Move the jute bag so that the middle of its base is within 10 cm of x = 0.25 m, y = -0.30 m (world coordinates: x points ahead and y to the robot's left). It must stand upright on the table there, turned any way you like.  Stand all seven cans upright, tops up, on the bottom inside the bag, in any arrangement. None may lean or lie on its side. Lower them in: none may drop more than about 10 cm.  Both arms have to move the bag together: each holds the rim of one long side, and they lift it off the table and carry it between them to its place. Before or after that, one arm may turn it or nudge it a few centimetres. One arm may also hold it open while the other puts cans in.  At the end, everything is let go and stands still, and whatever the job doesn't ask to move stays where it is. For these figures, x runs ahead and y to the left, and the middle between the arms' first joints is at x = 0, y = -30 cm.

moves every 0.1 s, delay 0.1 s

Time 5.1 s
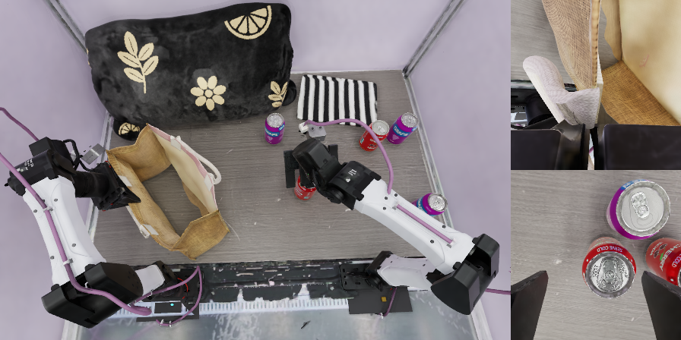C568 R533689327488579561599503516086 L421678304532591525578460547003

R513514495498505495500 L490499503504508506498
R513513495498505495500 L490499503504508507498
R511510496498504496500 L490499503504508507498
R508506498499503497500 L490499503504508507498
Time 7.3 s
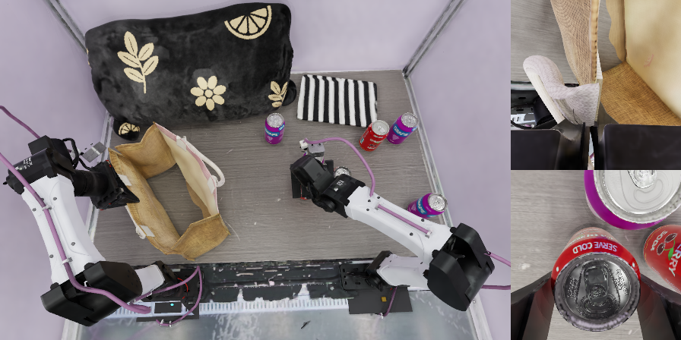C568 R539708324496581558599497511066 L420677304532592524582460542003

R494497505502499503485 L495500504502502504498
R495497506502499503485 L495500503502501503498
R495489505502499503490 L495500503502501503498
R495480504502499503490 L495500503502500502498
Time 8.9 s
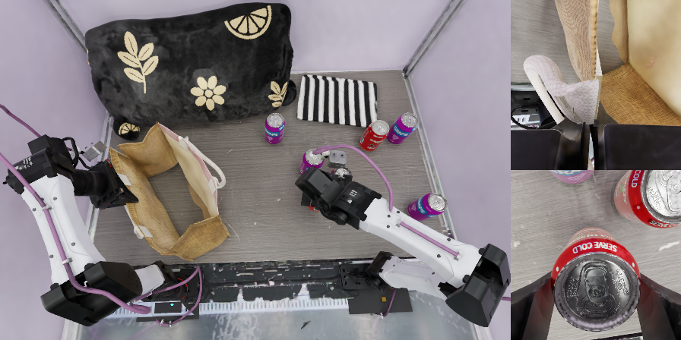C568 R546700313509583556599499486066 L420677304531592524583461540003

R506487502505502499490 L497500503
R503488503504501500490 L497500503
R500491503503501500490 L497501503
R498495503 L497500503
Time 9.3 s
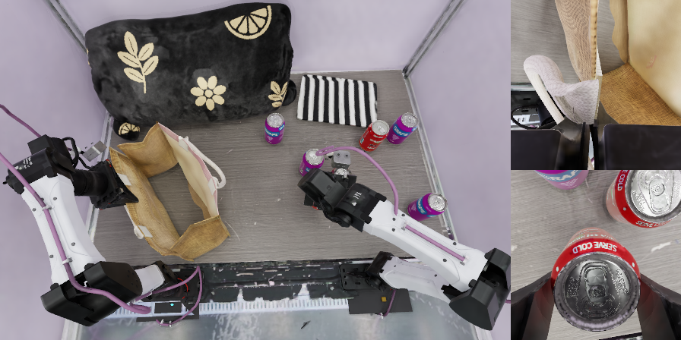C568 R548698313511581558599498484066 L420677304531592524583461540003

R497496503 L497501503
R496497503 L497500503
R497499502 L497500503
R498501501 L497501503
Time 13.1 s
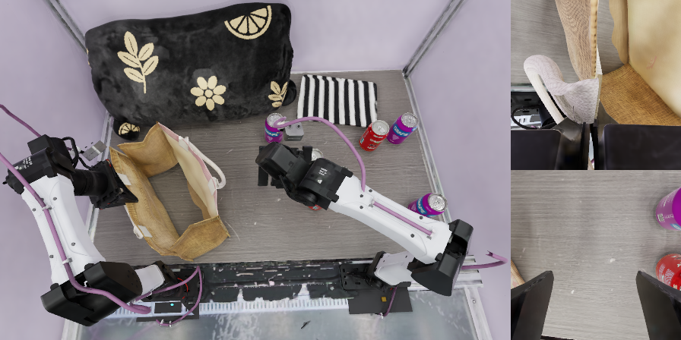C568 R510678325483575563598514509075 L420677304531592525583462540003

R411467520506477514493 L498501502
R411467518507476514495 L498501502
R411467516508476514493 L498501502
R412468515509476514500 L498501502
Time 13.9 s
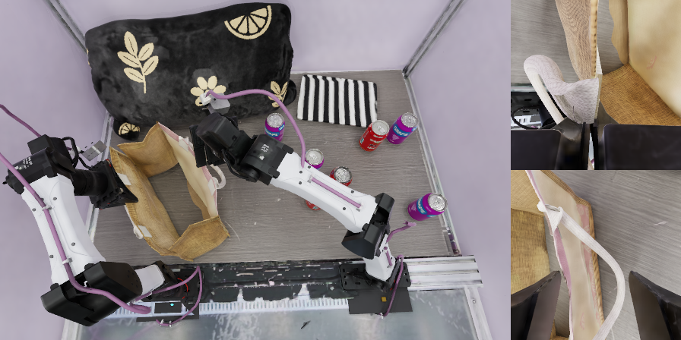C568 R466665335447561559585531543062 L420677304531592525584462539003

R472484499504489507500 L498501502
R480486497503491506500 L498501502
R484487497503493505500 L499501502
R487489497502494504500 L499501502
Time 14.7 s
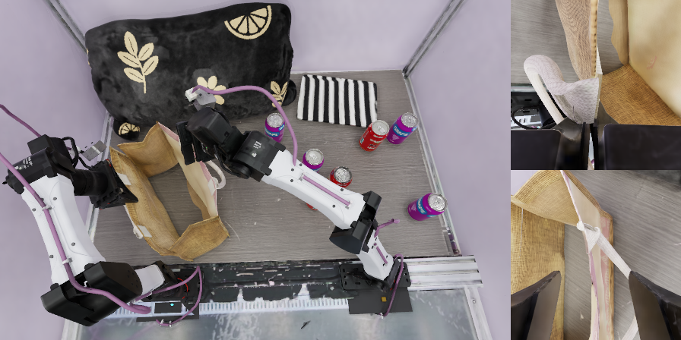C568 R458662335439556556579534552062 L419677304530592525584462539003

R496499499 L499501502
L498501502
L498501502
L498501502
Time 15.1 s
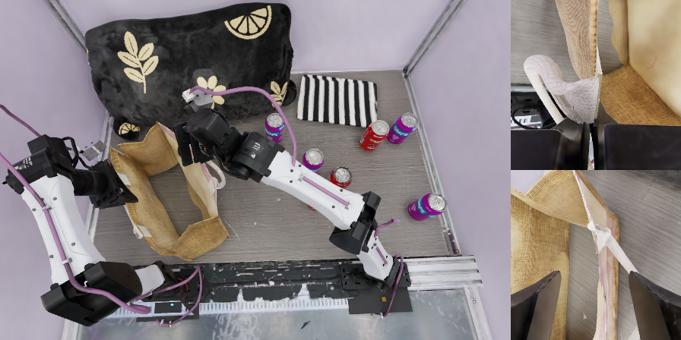C568 R457661334437555554577535554062 L419677304530592525584462539003

L499501502
L499501502
L499501502
R501498501 L498501502
R501498501 L498501502
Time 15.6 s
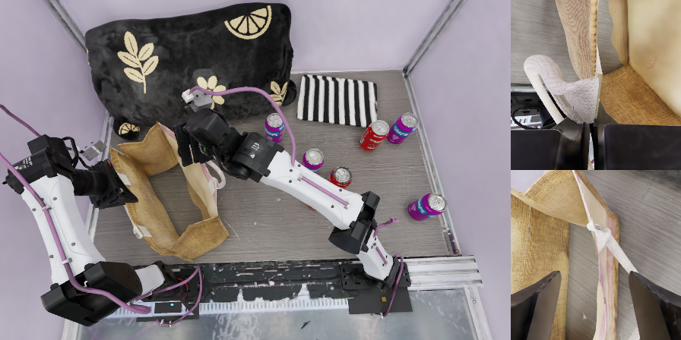C568 R457661335437555554577535554062 L419677304530592525584462539003

R501498501 L498501502
L499501502
L499501502
L499501502
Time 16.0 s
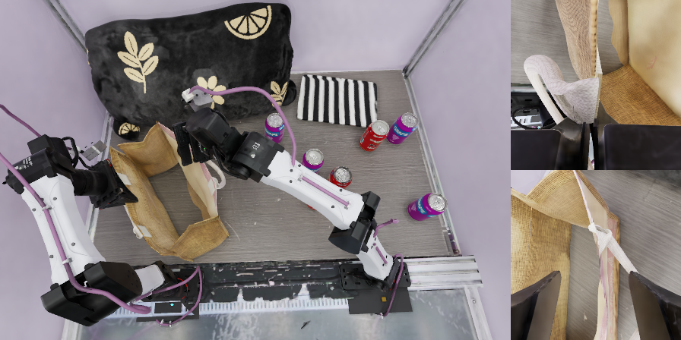C568 R456661335436555555577535554062 L419677304530592525584462539003

R502502501 L498501502
R502502501 L498501502
R500512499498501497500 L498501502
R497522497497502495500 L499501502
R494535495495502493500 L499501502
R492544493494502491500 L499501502
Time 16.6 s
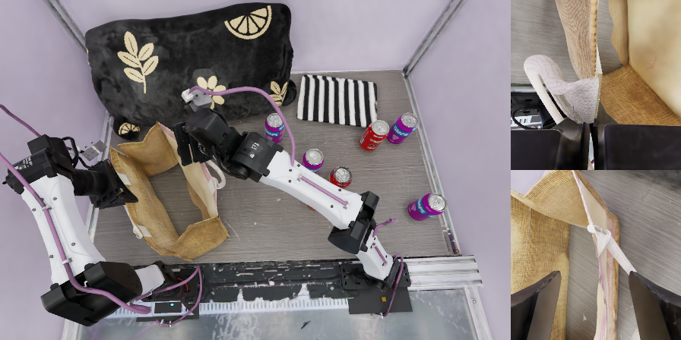C568 R456663335437556555577534554062 L419677304530592525584462539003

R492541490495502493500 L498501502
R495534491495502494500 L498501502
R499521493497502497460 L498501502
R500514496498502498460 L499501502
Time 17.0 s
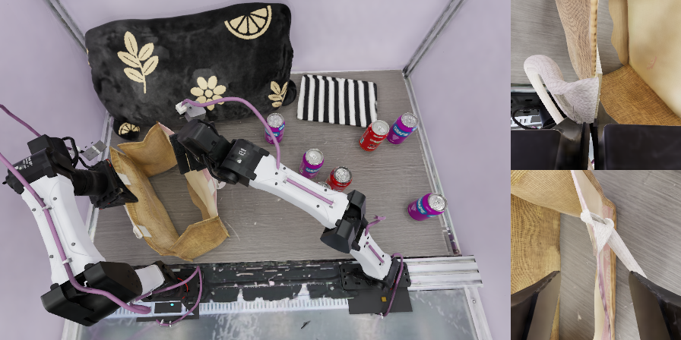C568 R453672333441561553579531553057 L419677304530592525584462539003

R501513497498502498460 L499501502
R501510497498502499476 L499501502
R501509497498502499481 L499501502
R501509497498501499494 L499501502
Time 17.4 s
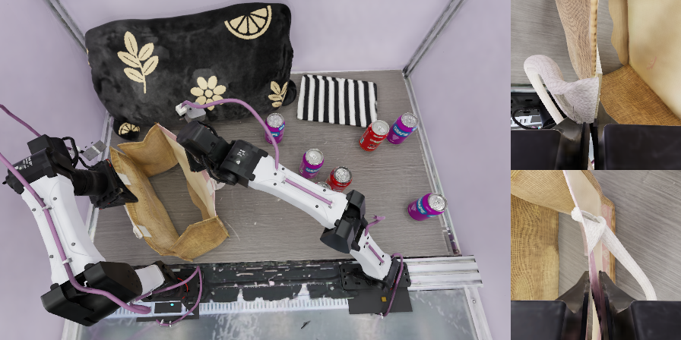C568 R453673333441561553579530553005 L419677304530592526584462538003

R504509500497503498500 L501501498
R505509500497503498500 L502501497498497498498
R505509500497503498500 L503501497497497498498
R505509500497503498498 L503501497497497498498
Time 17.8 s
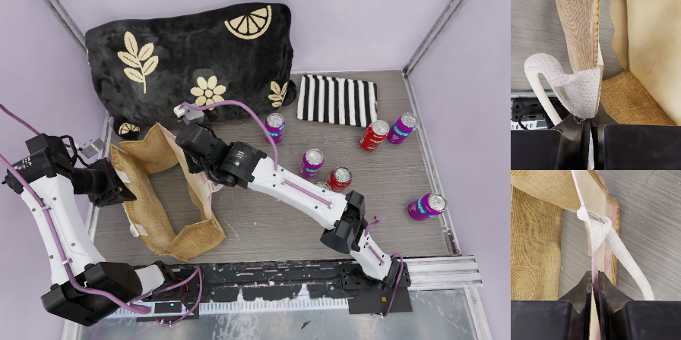C568 R452673332441561553579531553004 L418677305528592527585463536003

R505508500498502498498 L504501496497497498498
R505508500498502497498 L504502495497497497498
R505508499498501497498 L505502495496496497498
R504508499499501497498 L505502494496496497498
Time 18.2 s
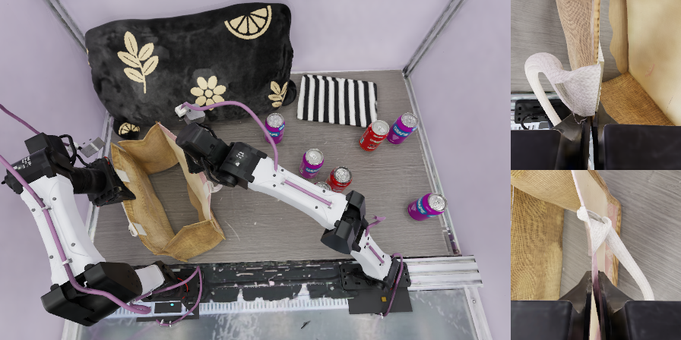C568 R452674332441561553579532552004 L418677306528592528586463536003

R504508499499501497498 L505502494496496497498
R504508499499500497498 L505502494496496497498
R504507499499500497498 L505502494496496497498
R504507499499500497498 L505502494496496497498
R503507498499500497498 L505502494496496497498
R503507499499500497498 L505502494496496497498
R503506499 L505502494496496497498
R502505500 L505502494496496497498
R502505499 L505502494496496497498
R502505499 L505502494496496497498
R502505499 L505502494496496497498
R502505500 L505502494495496497498
R502505500 L505502494495496497498
R502505500 L505502494495496497498
R502505499 L505502494495496497498
R502505499 L505502494495496497498
R501505499 L505502493495496497498
R501497499 L505494494496495497498
R501489499500499499498 L505487494497495497498
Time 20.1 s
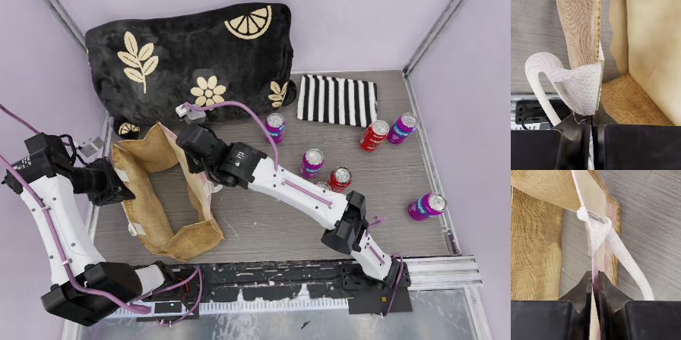C568 R453674332441561553580532551004 L417677306527592528586464535003

R503476499501499501498 L508475494499494498498
R502463499502498504498 L514465493501493496498
R513454500503498504498 L531458493503492494498
R522444502503498506498 L544456493504491493498
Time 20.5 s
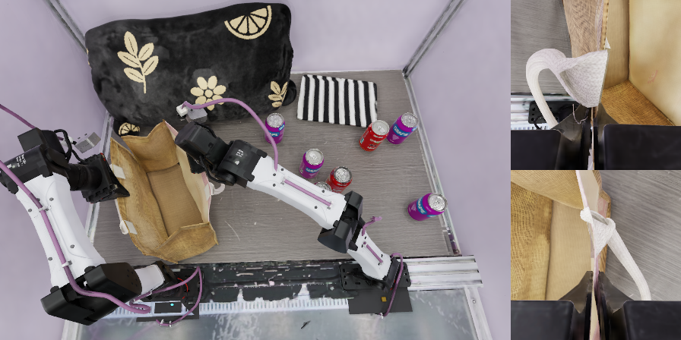C568 R455674332446565553583529548003 L415673307521593530590469532003

R539445505503499505498 L560464494500492490498
R552442507503499506498 L572469494497493488498
R561441508505498508498 L578477492492494486498
R561442510507498511498 L578484491487494486498
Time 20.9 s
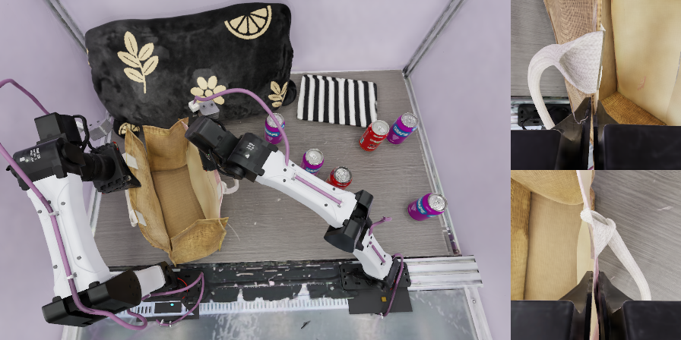C568 R468673333454572552587524543003 L427666312520592533591470527003

R556447513509497513498 L575487491487493487498
R549451516511496513498 L571490492487492489498
R545454518512494513498 L568493492488491491498
R543453518513494513498 L567493491488490491498
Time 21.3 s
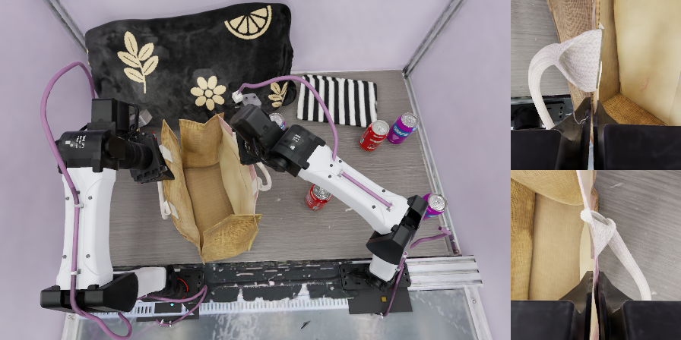C568 R491670334458575551590525537003 L448664316525592529592468522003

R539452517514494514498 L562492490489490492498
R535452517515494514498 L558492489490490492498
R527456516515494513498 L550495487490490492498
R521460515516493513498 L543499486490490493498
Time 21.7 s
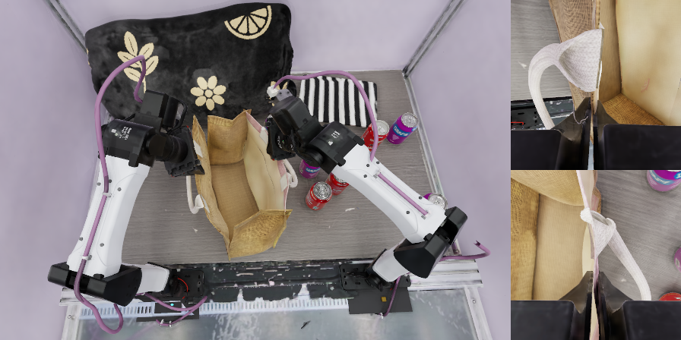C568 R509670337459576551590526534003 L466665319527592528592467521003

R508469514516493513498 L529506485490490493498
R498476514516493512498 L519513484490490493498
R489478514516493512498 L510518483489491494498
R484483513515492511498 L506523480488491494498
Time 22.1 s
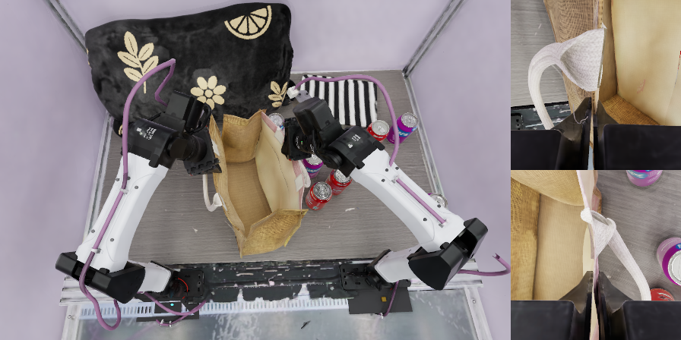C568 R517672338458574553590527533003 L475668321528592529592466520003

R484489511513491509498 L504521479488491494498
R486494510512492508498 L504521479488490494498
R487498509510492506498 L504519479488490493498
R489502508508492505498 L505518478488491493498
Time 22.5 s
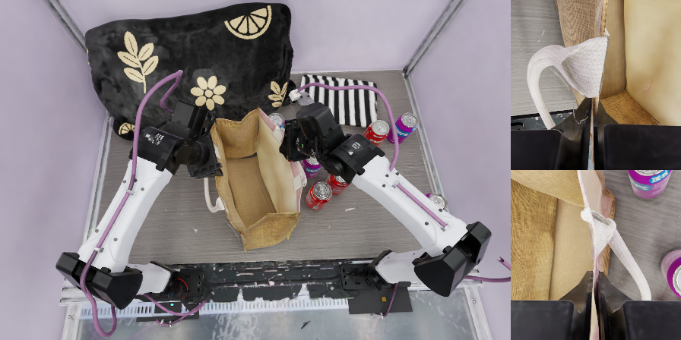C568 R516673339454568557589531535003 L474674321527592530592467520003

R490499500507492503498 L505512472487490493498
R491497493505493502498 L504509464486491494498
R492496492504493502498 L503507464485491494498
R493496494503493501498 L502507465484491495498
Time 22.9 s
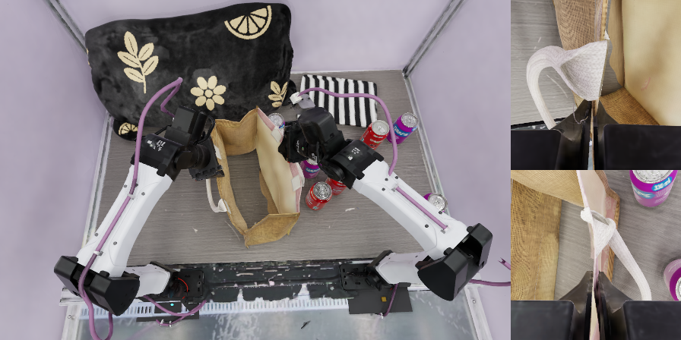C568 R515674340452564559587532537003 L475676321529590533591464519003

R492495495503493501498 L502507466483492496498
R492495496503493501498 L502507468483492496498
R492496496503494500498 L502507468483492496498
R493496495502494500498 L502507468483492496498
R493496496502494500498 L501507469483492496498
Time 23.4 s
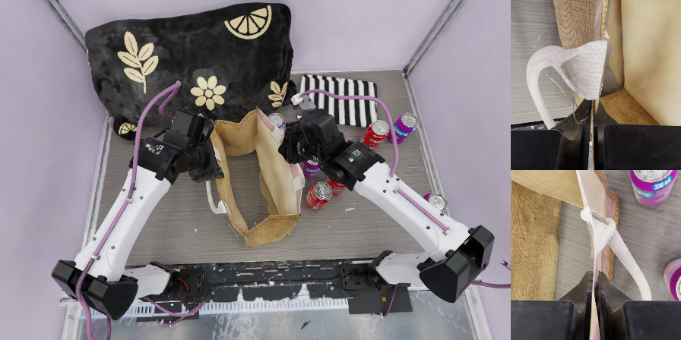C568 R515674339451564560587532537003 L475676321529589534591463520003

R493496497502494500498 L501507471483492497498
R494496497502494500498 L501507473484493497498
R494496498502495501498 L501506475484494498498
R495496498502496501498 L500506477485495498498
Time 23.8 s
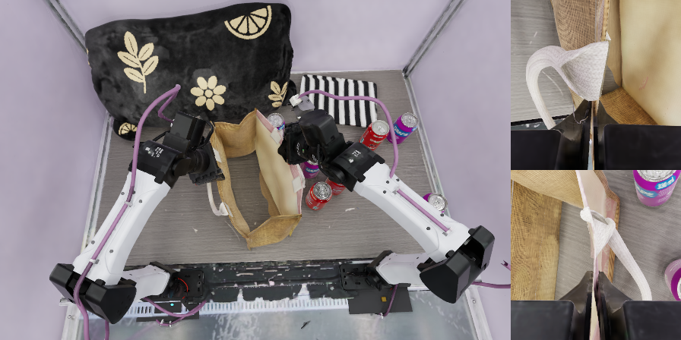C568 R515674339450564559587531539003 L476677319530589534590462523003

R495497499502497501498 L499506479486496499498
R495497499501497501498 L499505481488497500498
R496497500 L498505484490498501498
R497497501 L497505487492499501498
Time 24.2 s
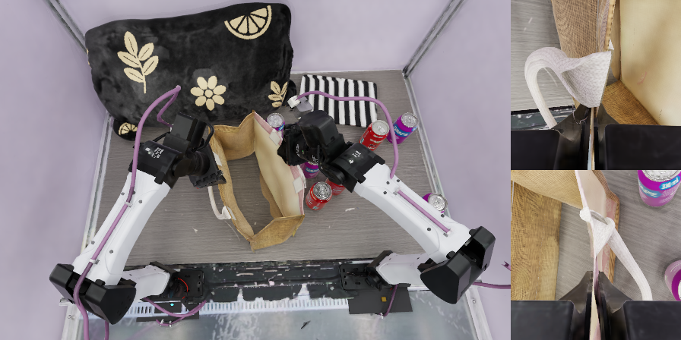C568 R514674338449564558586530542003 L476677317531590530588461528004

R497497502 L497505489493500501498
R498497502 L497504490494500502498
R498497503 L497504491495500502498
R498497503 L497504492496501502497
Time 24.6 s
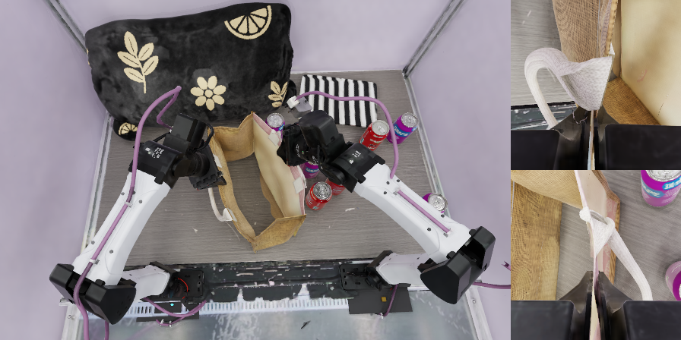C568 R514674337448564557585530543003 L476677316532591528587461530004

R499497503 L497504493496501502498
R499497503 L497504493496501502497
R499497503 L497504494497501502497
R499497503 L497504494497501502498
R499497503 L497504494497501502497
R499497503 L497504494497501502497
R499497503 L497504494497501502497
R499497503 L497504494497501502497
R498497503 L497503494497501502497
R498497503 L497504494497501502497
R498497503 L497504494497501502497
R499497503 L497504494497501502497
R499498503 L497503494497502502497
R499497503501501501538 L497504494497502502537
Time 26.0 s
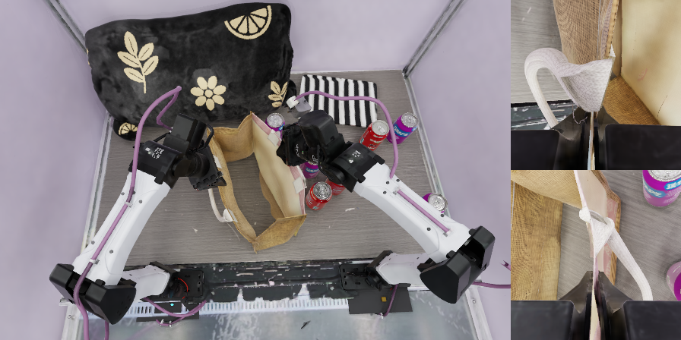C568 R514674337448564557585531544003 L476677315532591527587461531004

R499497503501501501538 L497504494497502502537
R499496502502500501532 L496503501501502503531
R498484501506498503500 L498496522513502502500
R497481500507497504500 L500493531518502501500
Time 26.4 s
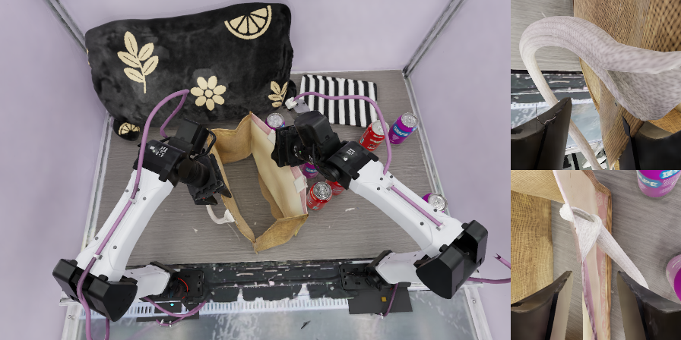C568 R514678338452568555587530539040 L476680305531595509587468538039

R497481500506497504500 L500493531518502500500
R497482501506497504500 L501492530518502500500
R499478502505498503500 L501483528516501499500
R501476503503498501500 L500475522514500498500
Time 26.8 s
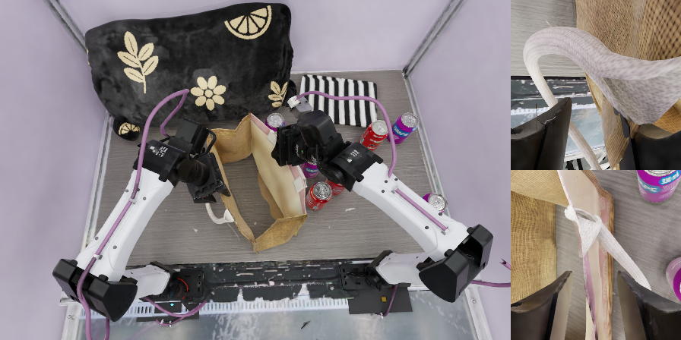C568 R514675338450565558586531540040 L475680307529595512588469535039

R505467504 L498461517511500497500
R509456505 L495454511508500496500
R512458520501494499517 L481449502509502498512
R514471533499489497517 L468451495509504500512
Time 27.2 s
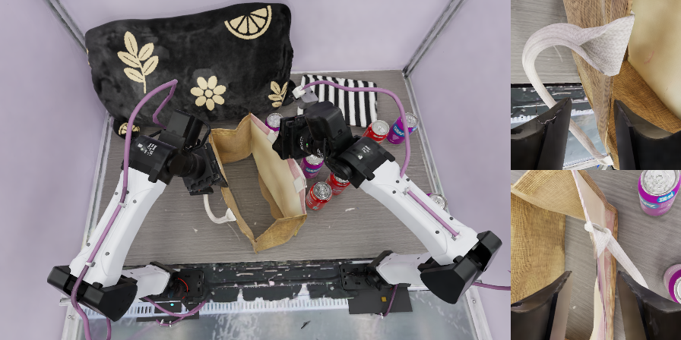C568 R515663340447560560585532542042 L474670311530593522588464531041

R509504554498479494540 L447465484516509505537
R503532566498471492530 L432473476524514508529
R495556564501461490522 L423478469531517512527
R489564557505455490500 L422483468534519516508
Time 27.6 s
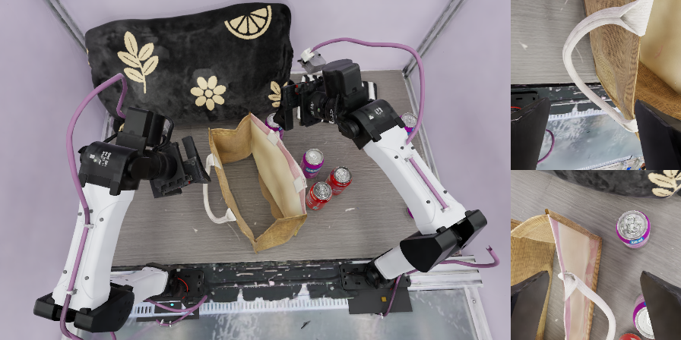C568 R519659359442559556580529553085 L458660306526590534591465522080

R482563541511450491500 L435490477530517518505
R478558529516449491500 L449496487524516518500
R478549515516454493500 L466498496518514515500
R480542508516460494500 L476498501514513512500
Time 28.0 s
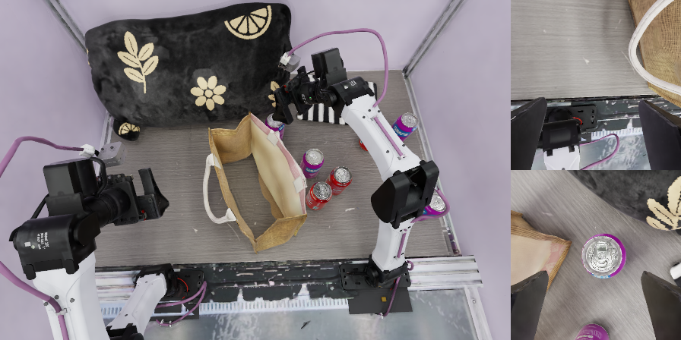C568 R516680375430563534555517581085 L436656294513582556598479507085

R485531503512468496500 L488497506511511507500
R487524500510474497500 L496497509509509503500
R490514499506482499500 L502497511507507500500
R493510496502488500500 L503497511505505499500
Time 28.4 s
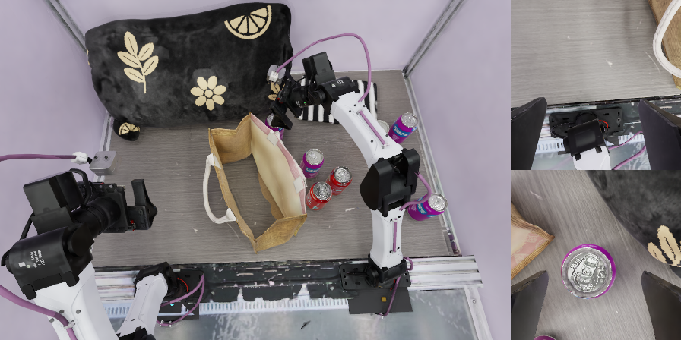C568 R513690378426563523531503595085 L431656292510580559599488499085

R494507495499493500500 L502497512505503498500
R495506495497495501500 L502496511505502498500
R495506495496496501500 L502497511505501498500
R495506494496496501500 L501497510504500499500
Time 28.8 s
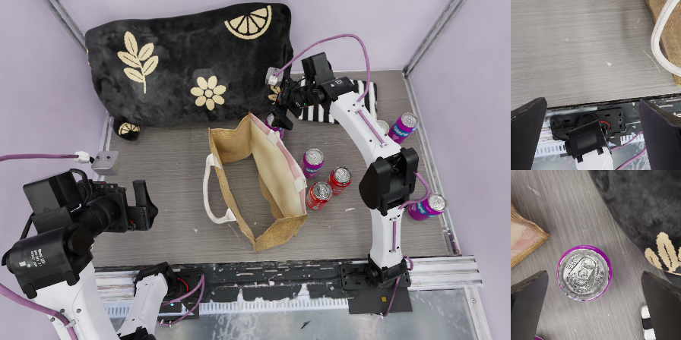C568 R512690378425563521527499596085 L432656293512579560599488496085

R496507494496497501500 L500497508503500500500
R497507494496498500500 L500497504
R498504496 L500499502
R498501498
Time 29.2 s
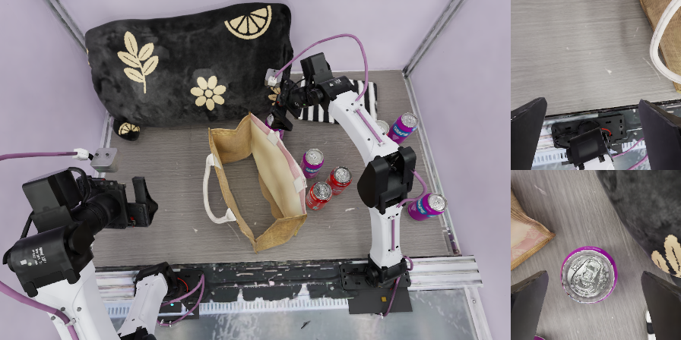C568 R512692377424563518524502597085 L432655295512577563599488495085

R498499499
R498498500
R499498501
R499498501
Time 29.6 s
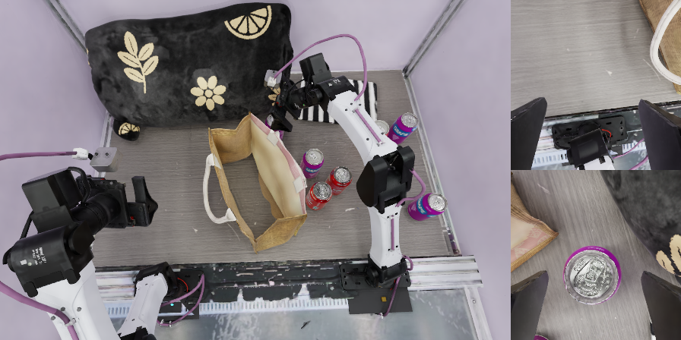C568 R511692376424563516524503597085 L431655295512577563599488495085

R500498501
hold
hold
R500507499
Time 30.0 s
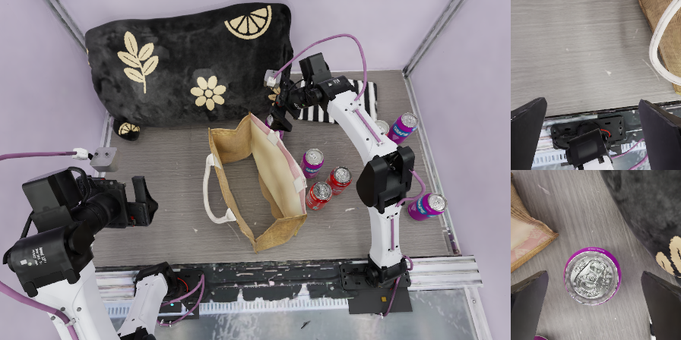C568 R511692376424563516523503597085 L432655295513577563599488495085

R500516497
R500527497
R501535496
R500528499503500501500
R500522502505500502500
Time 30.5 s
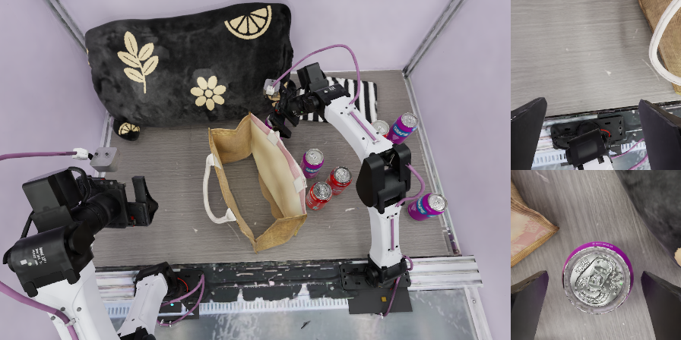C568 R512702375425565514523506597085 L432655295513577563599488495085

R499514504505500502500
R499507504505500502500
R499500504505500502465
R500501501503500501465
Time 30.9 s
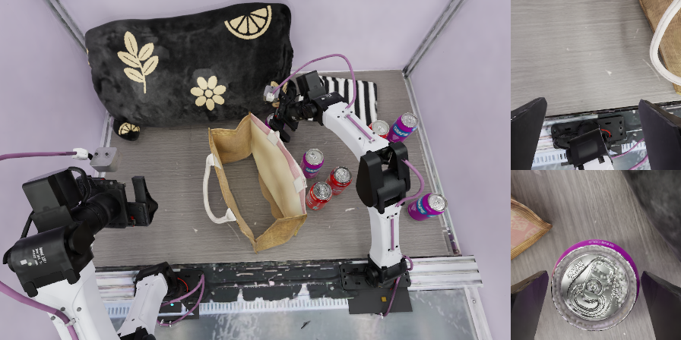C568 R511707375424564516523504597081 L432655295512577563599488495085

R501501498501500501474
R502501498501500500485
R502501498501500500485
R502501498501501500485
R502493498
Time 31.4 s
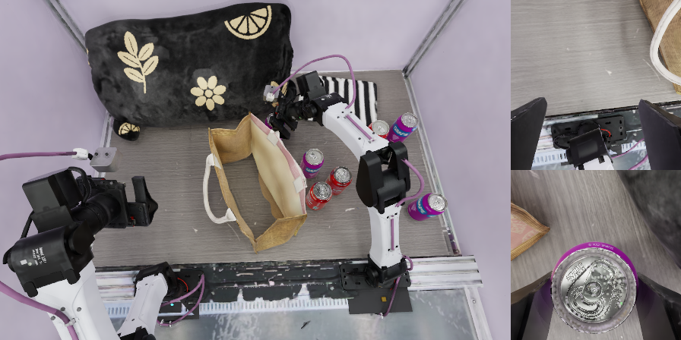C568 R511707376424563516523503597066 L432655295512577563599488495085

R502485498
R502468499
R502451499
R502424497502504500490
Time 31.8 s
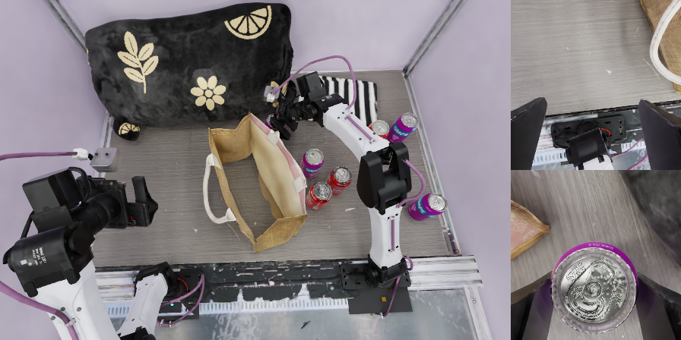C568 R511707375424564515523504597066 L432655295512577563599488495085

R499401500506506501490
R498389495509511502490
R499379487509514502490
R498375479511519504490
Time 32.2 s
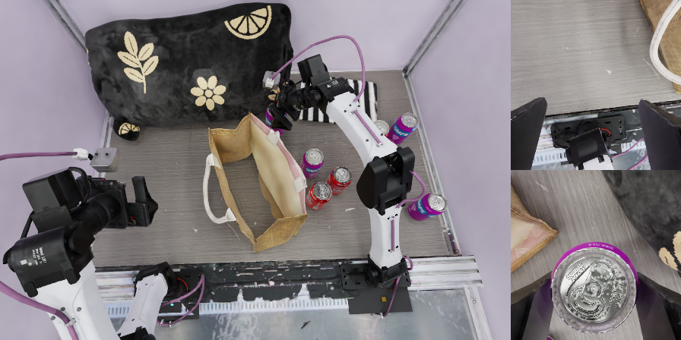C568 R511690375427565519528503596066 L432655295512577563599488495085

R499372475512523505490
R497376469513528507490
R496379465513533509490
R490396460511537512490
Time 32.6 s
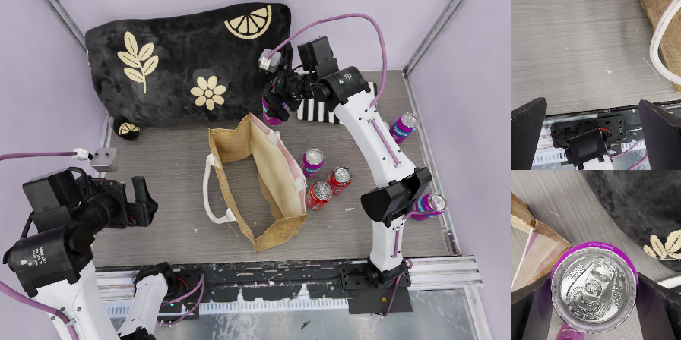C568 R508662368431563536543496590066 L432655295512577563599488495085

R486409457509539514490
R489431466507536514490
R494450476505532514490
R504464493505525511490
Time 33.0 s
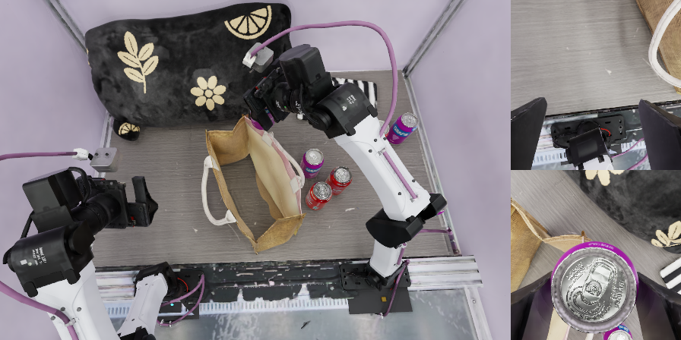C568 R500644352439558554564495577066 L432655295512577563599488495085

R512471506505520509490
R515470512507515508490
R512468511508512508490
R510468509509509508490
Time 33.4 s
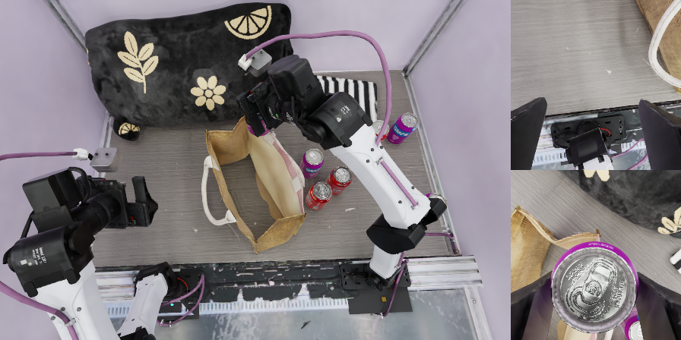C568 R499644349445559560573498569066 L432655295512577563599488495085

R510468509509508507490
R508468507509506507490
R506470506508504507490
R502475504507502506490
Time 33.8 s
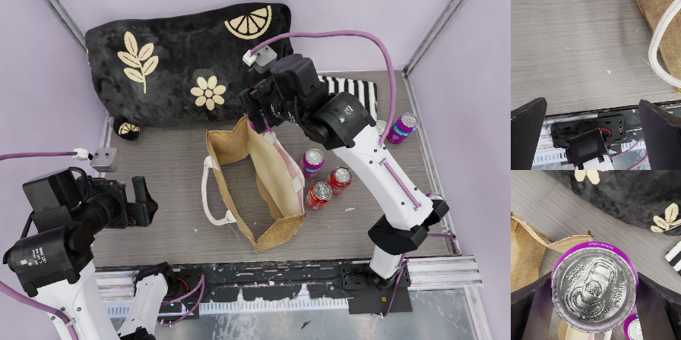C568 R501641351448556564577498564066 L432655295512577563599488495085

R499483503505501504490
R497491502503500502490
R497498501
R497501500
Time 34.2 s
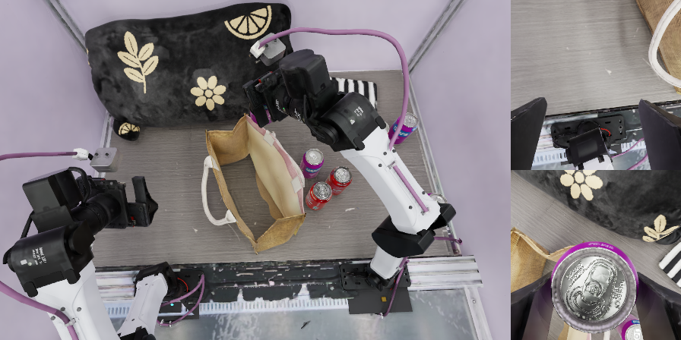C568 R502635352447550569578498562066 L432655295512577563599488495085

R497503500
R498504500
R498504500
R498505500
